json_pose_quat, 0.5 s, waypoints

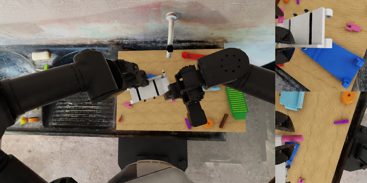R 348 -92 161, -7 10 -99, -28 95 11, 29. L 419 19 173, 7 -37 -93, 96 29 -4, 6. Camera 281 -5 890, 12 9 -99, 1 -100 -9
{"right": {"position": [0.348, -0.092, 0.161], "rotation": [0.027, 0.145, -0.988, -0.054], "gripper": 0.029}, "left": {"position": [0.419, 0.019, 0.173], "rotation": [0.142, 0.581, 0.791, -0.129], "gripper": 0.006}}

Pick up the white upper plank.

{"right": {"position": [0.347, -0.091, 0.158], "gripper": 0.000}, "left": {"gripper": 0.000}}
